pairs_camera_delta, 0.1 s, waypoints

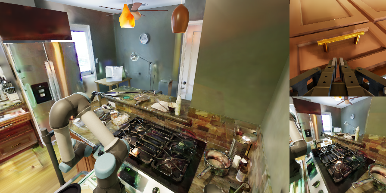R -520 485 1263, 12 46 88, -78 -51 37, 7. Camera 1070, 0 -92 -39

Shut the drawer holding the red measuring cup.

position x=-18 y=-7 z=-29 rotation rx=-0.2 ry=+0.0 rz=+0.3 grip=+53
